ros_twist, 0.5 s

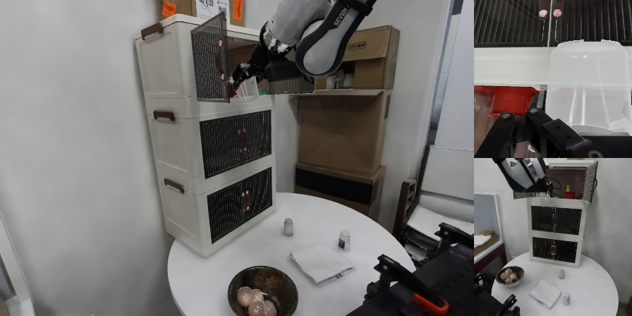R 715 84 617, 80 9 -60, -17 98 -7, 76. Camera 22 472 612, 86 -43 -29, -46 -88 -5

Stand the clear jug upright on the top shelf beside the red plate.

twist: {linear: {x: 0.168, y: 0.115, z: 0.040}, angular: {x: 0.14, y: -0.27, z: 0.22}}
gripper: {position: 0.036}
